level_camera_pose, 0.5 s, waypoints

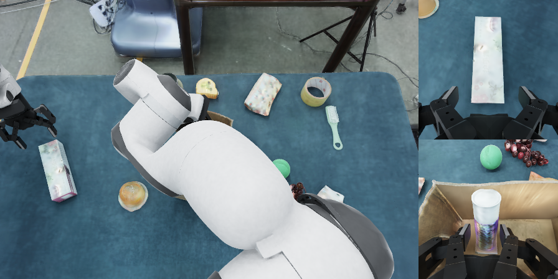R -1 750 314, 54 83 -13, -23 0 -97, 43. L -517 775 326, 21 87 -45, -90 0 -43, 85. Camera 867, 0 92 39, 100 0 0
R500688328554583487477500403043 L371694331521587455410500457085

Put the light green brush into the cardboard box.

R494666330554583487477500403043
